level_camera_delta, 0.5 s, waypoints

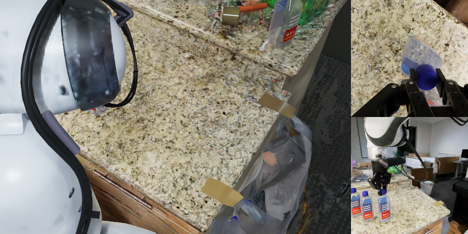R -218 678 697, 0 100 -1, -100 0 1, 31. Camera 874, 0 79 61, 100 0 0

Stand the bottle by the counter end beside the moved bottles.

R501525501501500500475
